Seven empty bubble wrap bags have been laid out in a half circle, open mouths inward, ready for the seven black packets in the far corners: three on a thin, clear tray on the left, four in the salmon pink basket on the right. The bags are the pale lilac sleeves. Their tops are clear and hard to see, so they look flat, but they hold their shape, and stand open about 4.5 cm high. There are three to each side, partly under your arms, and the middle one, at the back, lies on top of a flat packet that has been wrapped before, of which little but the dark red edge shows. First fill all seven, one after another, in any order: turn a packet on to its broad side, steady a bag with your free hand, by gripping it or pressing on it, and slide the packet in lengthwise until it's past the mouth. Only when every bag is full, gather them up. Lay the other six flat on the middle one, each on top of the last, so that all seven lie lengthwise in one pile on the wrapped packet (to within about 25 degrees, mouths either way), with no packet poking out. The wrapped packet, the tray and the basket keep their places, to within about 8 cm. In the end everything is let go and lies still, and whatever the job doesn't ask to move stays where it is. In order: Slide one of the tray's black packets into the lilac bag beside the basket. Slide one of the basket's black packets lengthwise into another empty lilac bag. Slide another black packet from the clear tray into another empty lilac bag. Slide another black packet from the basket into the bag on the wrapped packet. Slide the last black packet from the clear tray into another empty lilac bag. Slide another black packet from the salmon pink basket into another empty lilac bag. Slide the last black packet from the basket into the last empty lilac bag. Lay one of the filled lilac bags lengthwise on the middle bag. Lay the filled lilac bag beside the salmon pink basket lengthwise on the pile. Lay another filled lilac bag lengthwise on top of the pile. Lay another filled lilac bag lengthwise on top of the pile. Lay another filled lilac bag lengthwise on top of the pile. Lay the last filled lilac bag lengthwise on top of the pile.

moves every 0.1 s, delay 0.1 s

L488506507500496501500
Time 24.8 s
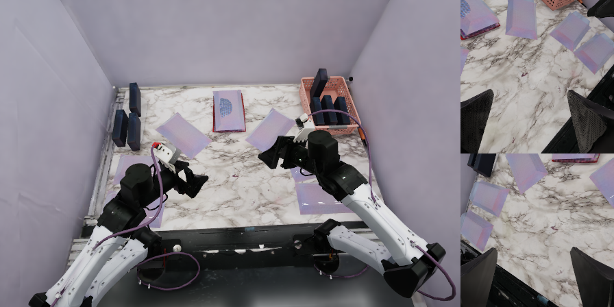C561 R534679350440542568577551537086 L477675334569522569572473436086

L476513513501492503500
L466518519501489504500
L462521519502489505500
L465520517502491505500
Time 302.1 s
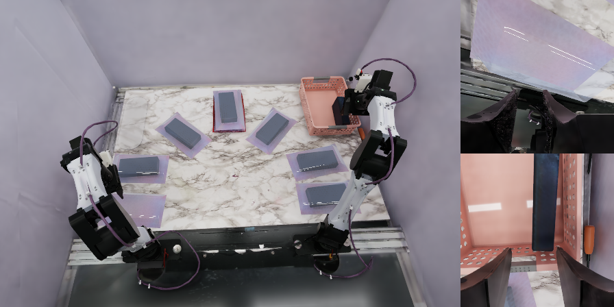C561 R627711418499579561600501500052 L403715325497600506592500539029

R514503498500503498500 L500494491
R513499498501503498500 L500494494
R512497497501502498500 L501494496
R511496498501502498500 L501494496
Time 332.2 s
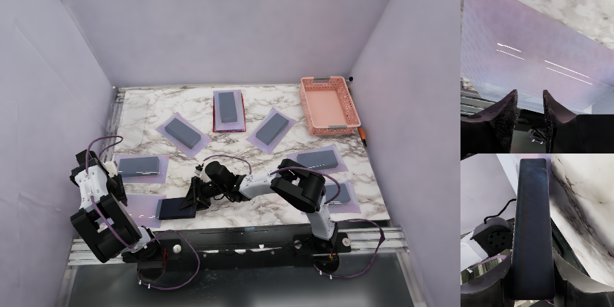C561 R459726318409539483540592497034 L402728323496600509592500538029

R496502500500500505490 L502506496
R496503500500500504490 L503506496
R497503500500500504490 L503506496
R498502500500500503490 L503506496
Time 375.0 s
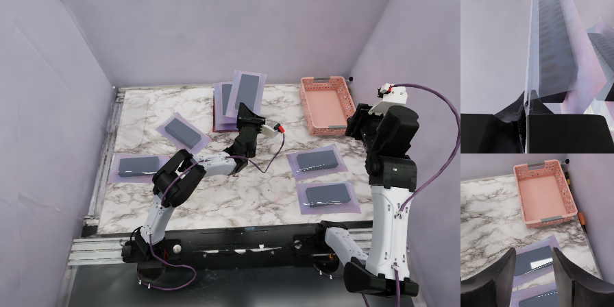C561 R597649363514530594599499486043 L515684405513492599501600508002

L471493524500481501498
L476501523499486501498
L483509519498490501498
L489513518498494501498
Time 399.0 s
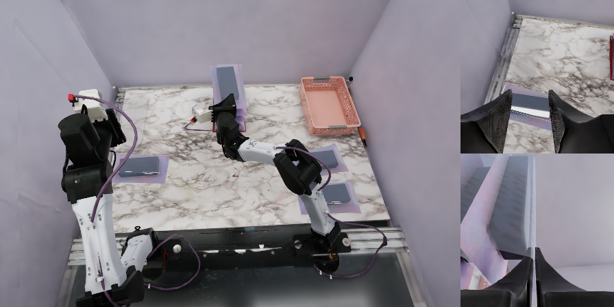C561 R501685417488496599502400496002 L416649356479530593598500522041

R502508502495500498530
R502505502496500499530
R502505501497500498525
R502507501496500497500
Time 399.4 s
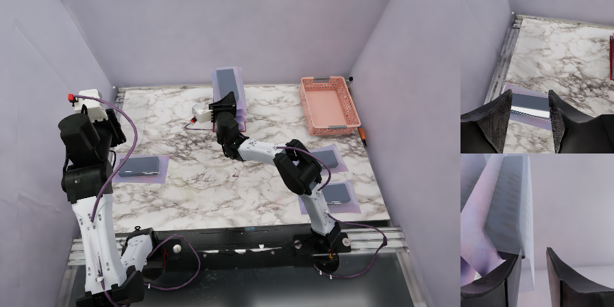C561 R501685417488497599503400497030 L416649356479530593598500522041

R502507501496500497500
R502507500497500497500
R502504500
R501500496499500499512
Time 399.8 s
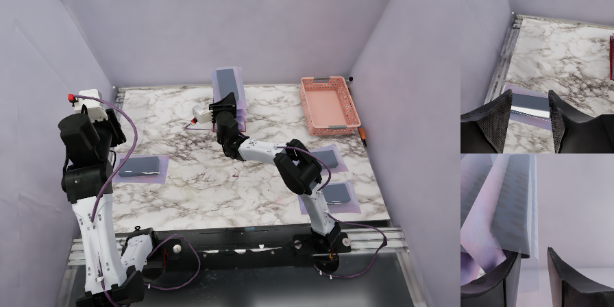C561 R502687418488500599501400500031 L416649356479530593598500522041

R501498493499500499512
R501497491499500500510
R502495488
R502493485
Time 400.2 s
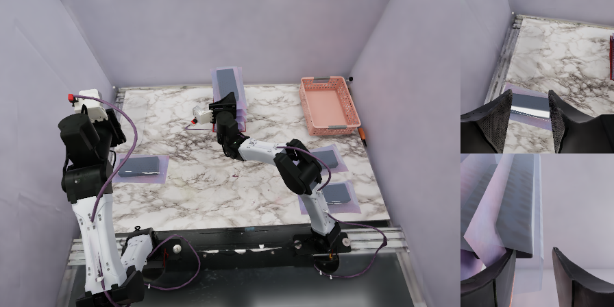C561 R502688418489502599500400502043 L416649356479530593598500522041

R502492484499500501500
R501492486
R500494488
R499497490
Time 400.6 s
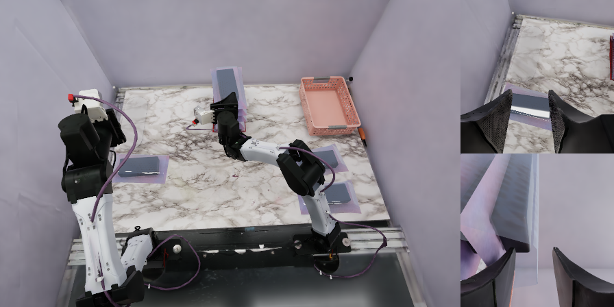C561 R503687416488502599500400502043 L416649356479530593598500522041

R499499491
R500500491
R499500491
R499498492
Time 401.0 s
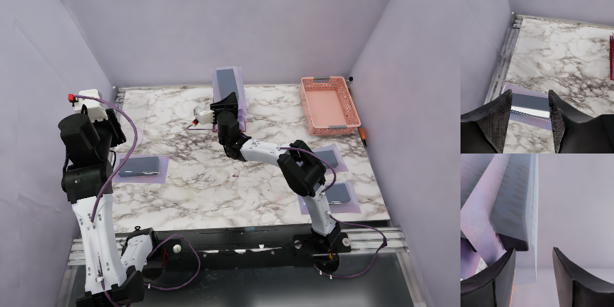C561 R503687415488503599500400503043 L416649356479530593598500522041

R499496495
R501495498
R502497500
R502499501
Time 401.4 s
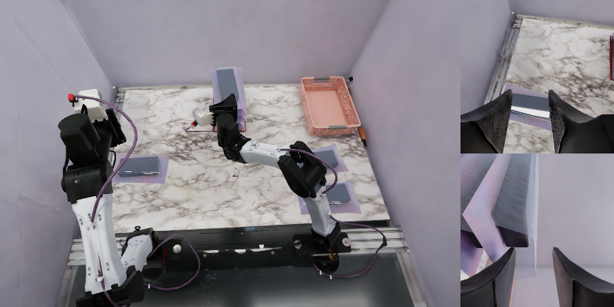C561 R502686413488503599500400503043 L416649356479530593598500522041

hold
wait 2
R500500485
R501500470
R503500458
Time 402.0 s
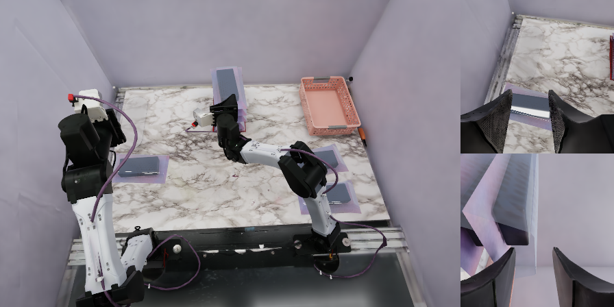C561 R503687412489504599499400504043 L416649356479530593598500522041

R500493464
R497492465503497502500
R496497465502494502500
R496504462501492500500
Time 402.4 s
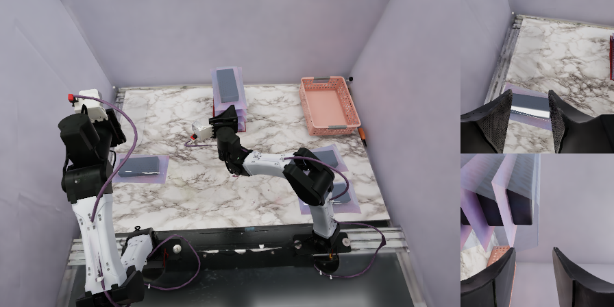C561 R502687399485504599499400504043 L416649356479530593598500522041

R486508467501486499500
R475510473501480500500
R469513481500475500500
R465516483500471498500
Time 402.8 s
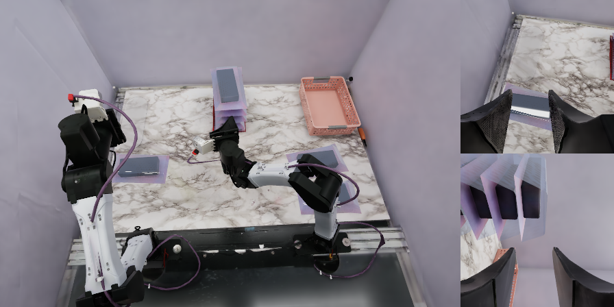C561 R500691389474505596497400504043 L416649356479530593598500522041

R462516483500469498500
R460514481500468499500
R459512480501467499500
R459513479501467499500
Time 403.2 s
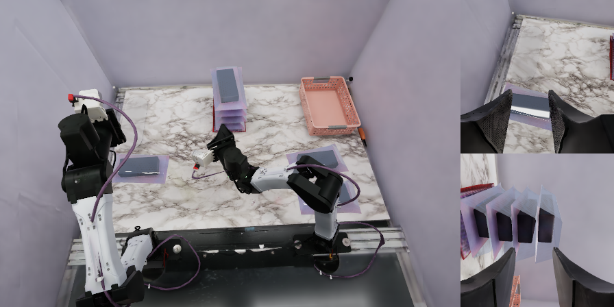C561 R492697384450508586494400507043 L416649356479530593598500522041

R460514479501467498500
R461517480501467497500
R462521481501467496500
R463527481501468496500
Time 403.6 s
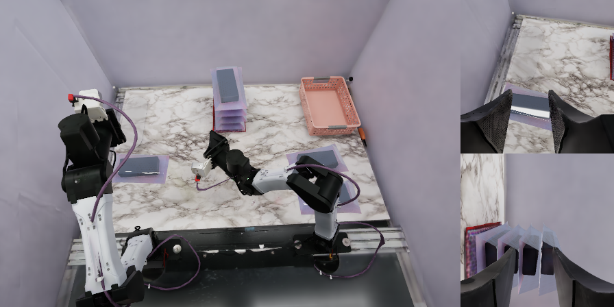C561 R482699378428508569494400505043 L416649356479530593598500522041

R463533479500467495500
R463538478499467494500
R463535478500467494500
R463530478501467495500
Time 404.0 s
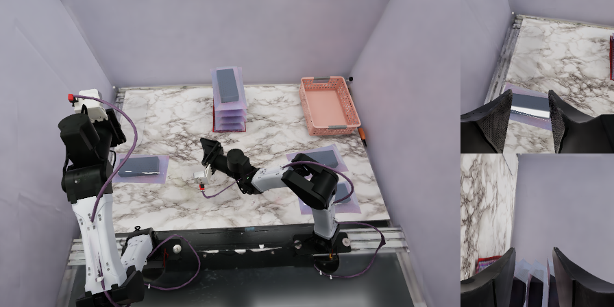C561 R474706372412512546490401505043 L416649356479530593598500522041

R461526479501467497500
R462527479501466497500
R464538482500471496500
R467549485500476495500
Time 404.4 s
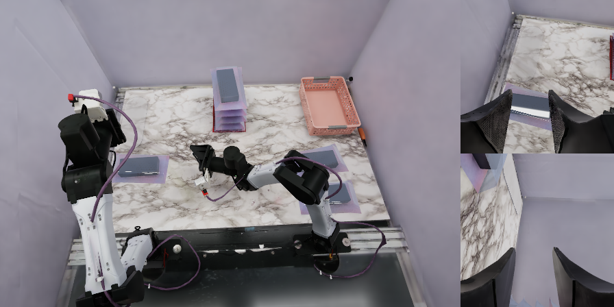C561 R464710367403511520489401501043 L416649356479530593598500522041

R471555487499481495500
R480546490499486495500
R479534493500490497500
R478522495502493499500
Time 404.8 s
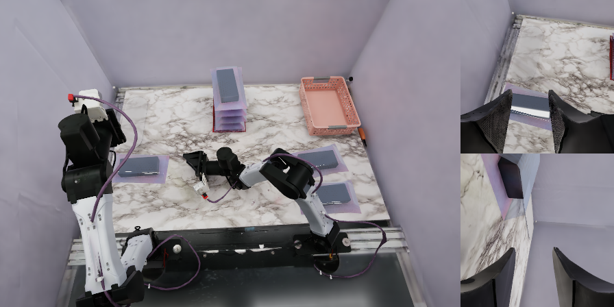C561 R457722364401515505485401502043 L416649356479530593598500522041

R475519498502495499500
R478525497501496498500
R481526496500496497500
R484526497500497497500
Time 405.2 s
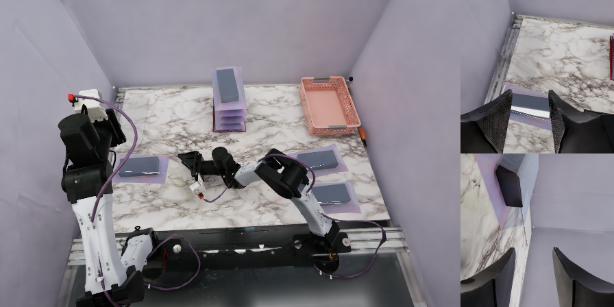C561 R452723364401513503487401500043 L416649356479530593598500522041

R486525499500498497500
R487525500500498497500
R487525500500499497500
R487525500500499496500
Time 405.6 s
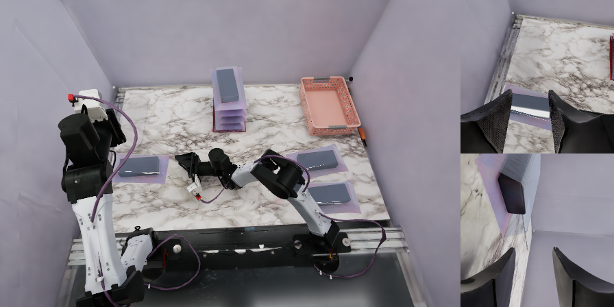C561 R449724364401513501487401500043 L416649356479530593598500522041

R490523500500499496500
R493522500500499496500
R495522500499499496500
R496523500499499496500
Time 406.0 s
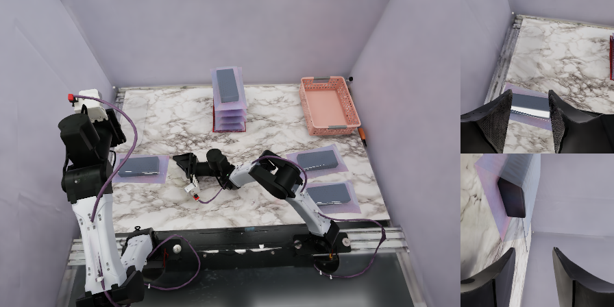C561 R447725364401512501488401499043 L416649356479530593598500522041

R496523500499499496500
R496523500499499496500
R497521500499499496500
R498515499500499497500
R498504499
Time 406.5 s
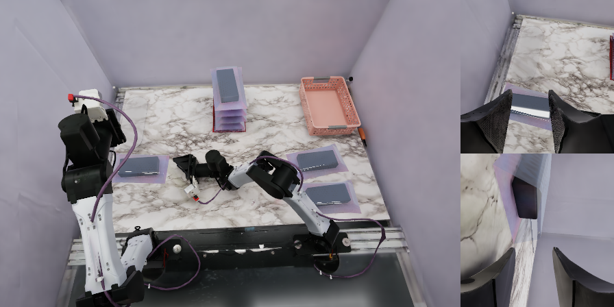C561 R447730364401516501484401501043 L416649356479530593598500522041

R498497499
R499495499
R500497499
R500498499
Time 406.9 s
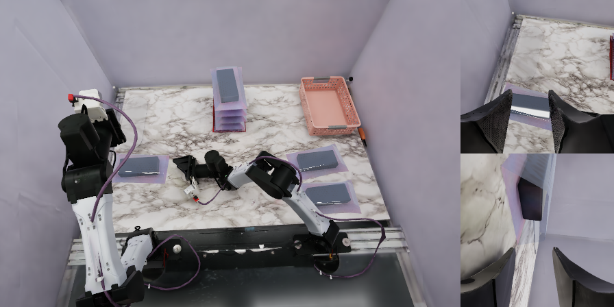C561 R446731364401516501484401500043 L416649356479530593598500522041

R500498500
R500498500
R500497500
R500498500
R500498500
R500498500
R500498500
R500498500
R500498500
R500498499
R500498500
R500498500
R491497500
R482497500
R473497500
R469505499
R471517499496502496500
R473523501495503496500
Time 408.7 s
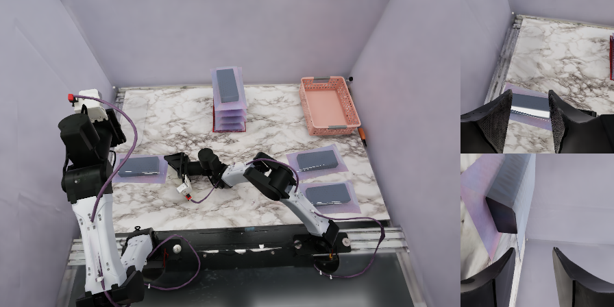C561 R438724363401510498490401495043 L416649356479530593598500522041

R475521504495504497500
R474518504495504499500
R483516504495504498500
R492515504495504498500
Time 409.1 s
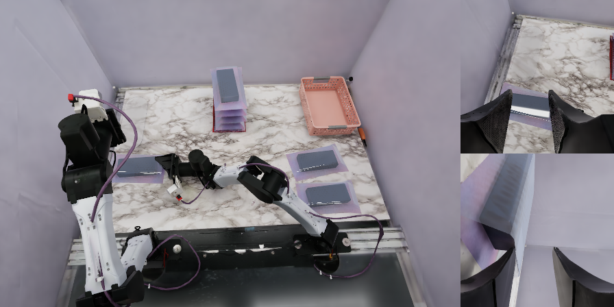C561 R429725363400508498492400495043 L416649356479530593598500522041

R499516504495504496460
R501516505495504496460
R501515505496503497469
R501513505496503497500
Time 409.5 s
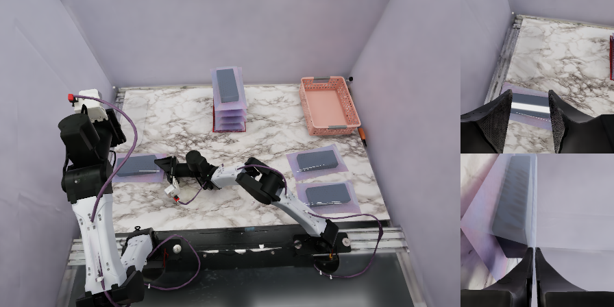C561 R427725363400508498492400497002 L416649356479530593598500522041

R501512505497503497500
R502512504498503497500
R502511504499502497499
R502511504499502497499
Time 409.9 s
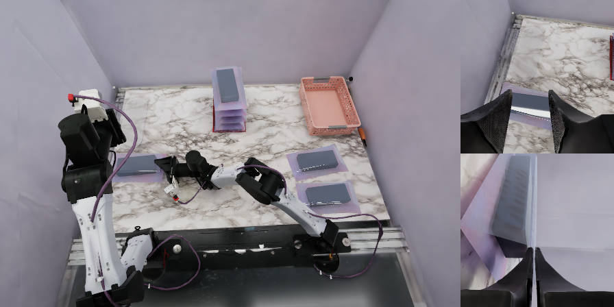C561 R427726363400508499492400498002 L416649356479530593598500522041

R505493503499502504499
R508474501499501511499
R509456500500501514499
R510440499501500517499
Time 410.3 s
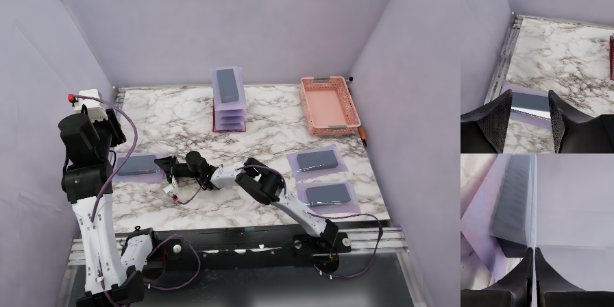C561 R427726363400507501493400500002 L416649356479530593598500522041

R508422499502499516499
R506423499503499515499
R505424499504498514499
R504428499506498514499
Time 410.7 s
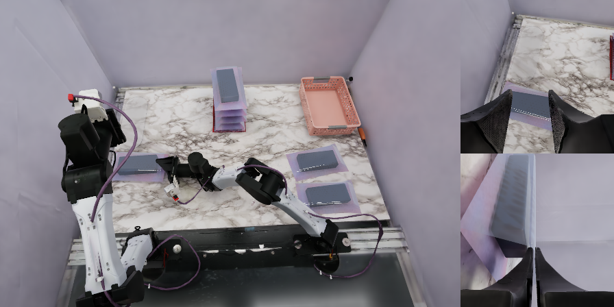C561 R429724364400504502496400504002 L416649356479530593598500522041

R504418498506498514499
R505422498506498513499
R505422497507498513499
R505425497507497514499
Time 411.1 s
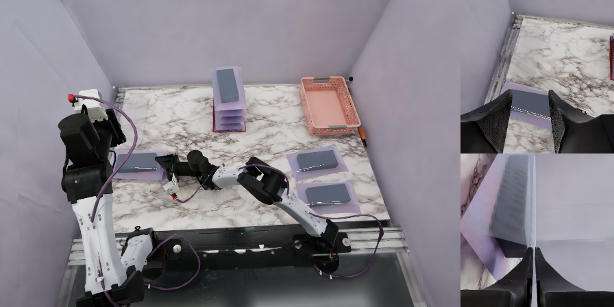C561 R429720364400504503496400505002 L416649356479530593598500522041

R505415496507497513499
R505423496507497512499
R505425497507497512499
R505427496508497513499
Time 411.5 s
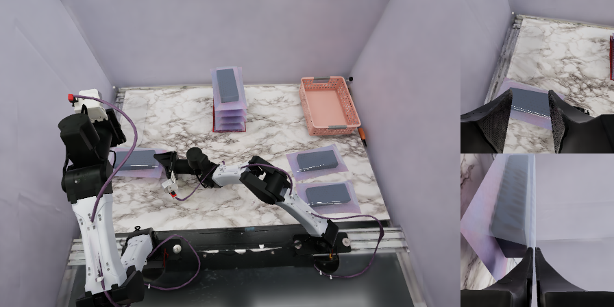C561 R429716364400504503496400506002 L416649356479530593598500522041

R505415496507497513499
R505419496507497513499
R505419497508497513499
R505420497508498515499
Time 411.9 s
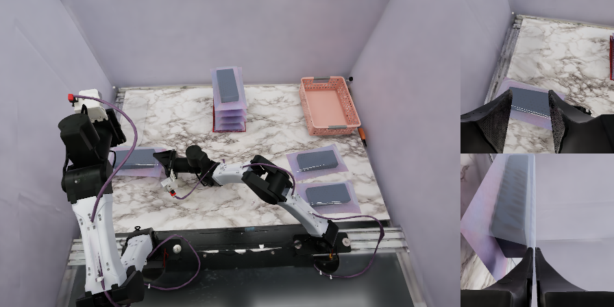C561 R429713364400505503495400506002 L416649356479530593598500522042

R505426497508498515499
R505430497508497514499
R505431496508497514499
R505433497508497514499
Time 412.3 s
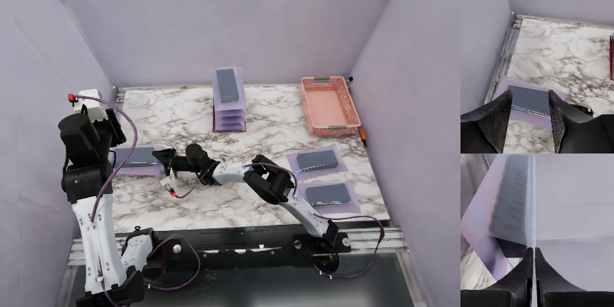C561 R429710364400504503496400506002 L416649356479530593598500522041

R504440497507498513499
R504455497506498510499
R502475498504499506499
R501494499502499502499
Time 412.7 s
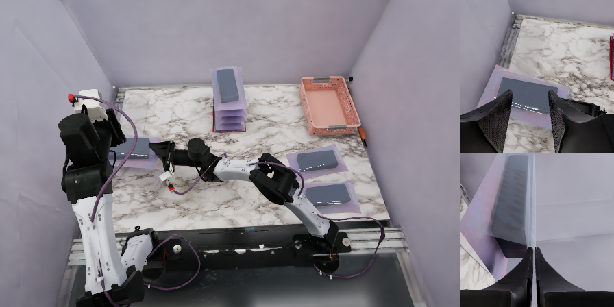C561 R430694363400493501507400500002 L416649356479530593598500522042

R499507500
R499512501
R499512502
R499511502
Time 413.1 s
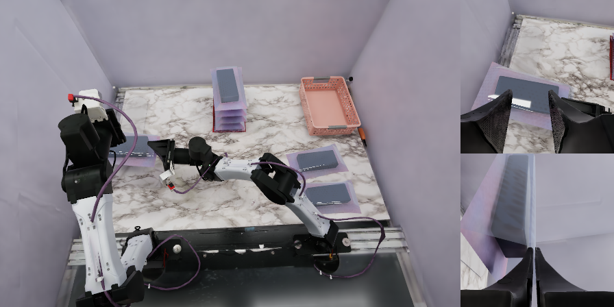C561 R430691363400490500510401498002 L416649356479530593598500522042

R499511502
R499511502
R499511501
R499510502
R499510501
R499510501
R499510501
R499510501
R499509501
R499506500
hold
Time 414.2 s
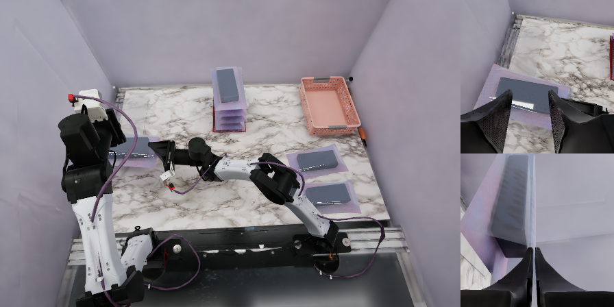C561 R430693363400492500508400499002 L416649356479530593598500522042

R500497500
R500496500
R500496500
R514485509500508501499
R528473519500516501499
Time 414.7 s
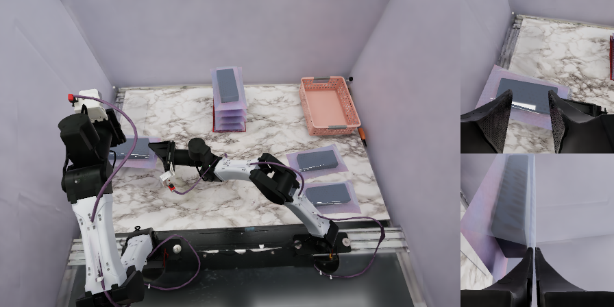C561 R430694363400493500507400500002 L416649356479530593598500522042

R542462528500524501499
R550441533502528504499
R539433526504522507499
R540429526505522508499
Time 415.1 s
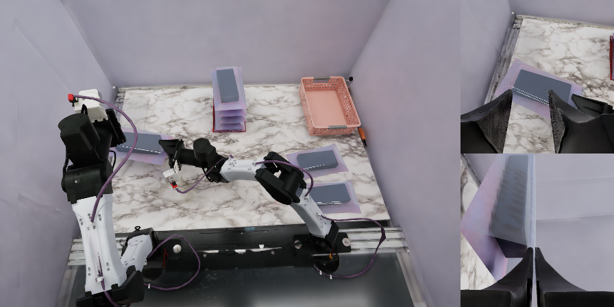C561 R439694370402498519502400501002 L416649356479530593598500522042

R542438525504523506499
R548448527502526503499
R553448530501528502499
R556445532502530503499
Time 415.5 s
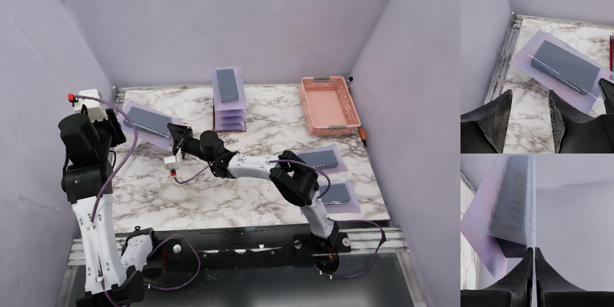C561 R449680378408494539505400497002 L416649356479530593598500522042

R558443532502530503499
R557452530502529503499
R555461528501528502499
R544471521501522502499
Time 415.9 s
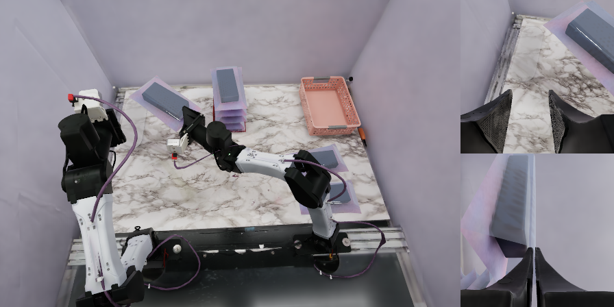C561 R462669388422493562505400494002 L416649356479530593598500522042

R544475520501522502499
R545474520502523503499
R539472514503519503499
R543468516503520504499
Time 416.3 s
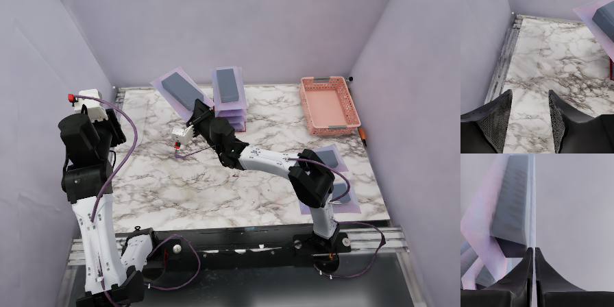C561 R473669395437495577501400495002 L416649356479530593598500522042

R546466518504522505499
R540465514504518505499
R543462516504520506499
R545460518505521506499
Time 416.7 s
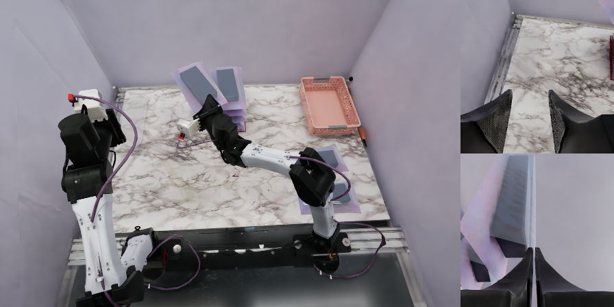C561 R483669402452497588498400495002 L416649356479530593598500522042

R538460514505518506499
R541463516505520506499
R540470516504520505499
R535474515503518504499
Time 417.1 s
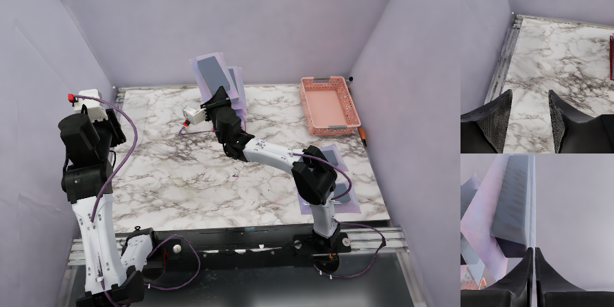C561 R493664407470493595499400493002 L416649356479530593598500522042

R526487514502514503499
R516501513500509502499
R507512511499505500499
R502515510499503500499
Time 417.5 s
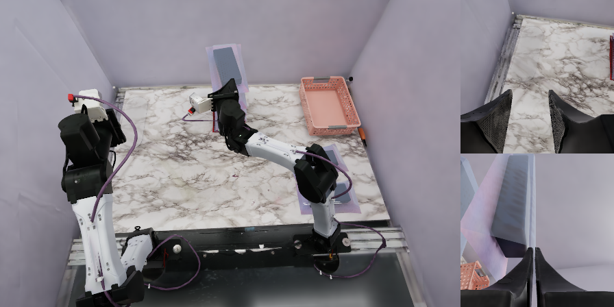C561 R502661412484491598500400491002 L416649356479530593598500522042

R501510509499502501499
R502503507500502502499
R502499506501502503499
R502498506501502504499
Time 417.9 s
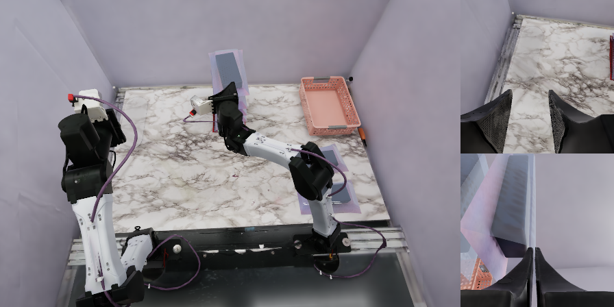C561 R502667414486495599497400494002 L416649356479530593598500522042

R502500506501501504499
R501500506501501504499
R501498504501501504499
R500496503502500504499
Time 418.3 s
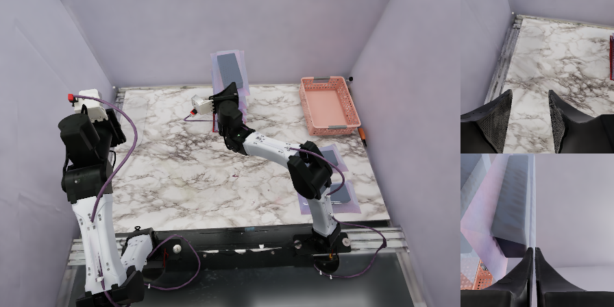C561 R503668416487495599496400495002 L416649356479530593598500522042

R499493502502500505499
R499492501502500505499
R499492501502500505499
R499492501502500505499
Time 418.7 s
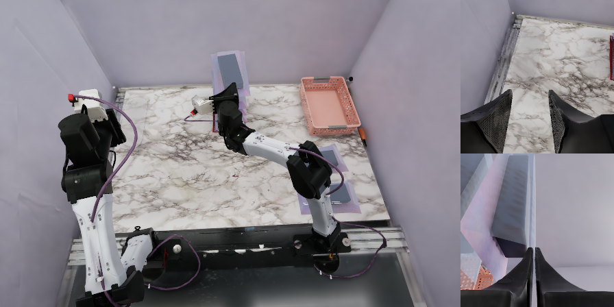C561 R503669416488496599496400495002 L416649356479530593598500522042

R499492501502500505499
R500494500502500504499
R500497500
hold
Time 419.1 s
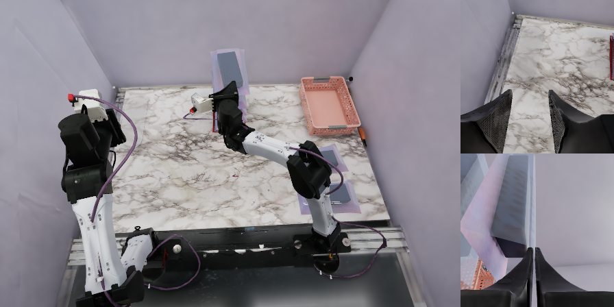C561 R503667416488494599499400494002 L416649356479530593598500522042

hold
hold
hold
hold
